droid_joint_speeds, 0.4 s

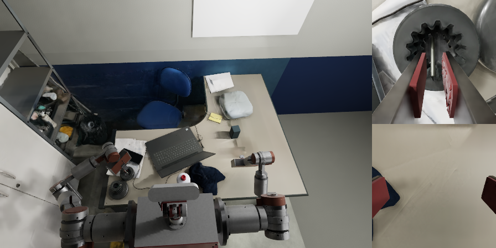R joints 114 -69 -83 -115 24 124 4, 399 -422 126, 29 2 -96, -1 -100 -2, 84. L joints -121 -56 146 -110 -52 95 70, 428 356 71, -8 -11 -99, -79 62 -1, 13. Camera -149 -21 1428, 57 -4 -82, -6 -100 1

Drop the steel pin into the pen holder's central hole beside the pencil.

[0.01, 0.04, -0.03, 0.00, 0.04, -0.01, 0.05, 0.00, 0.09, -0.06, -0.04, 0.04, 0.09, 0.00, 0.02, 0.85]
